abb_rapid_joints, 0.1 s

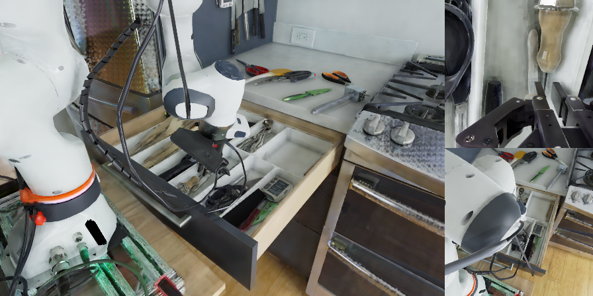R joints -53 18 43 -160 24 169 -45, 341 -5 -120, -3 30 -95, -17 94 30, 15. Camera -63 -514 412, 56 59 -57, 72 -70 -2
MoveAbsJ [-52.7,18.4,43.1,-159.8,24.0,168.5,-45.4], vmax, fine, tool0;
g_MoveTo 15.4;

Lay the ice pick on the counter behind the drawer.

MoveAbsJ [-50.4,21.3,40.4,-159.5,22.6,171.0,-44.9], vmax, fine, tool0;
g_MoveTo 15.8;
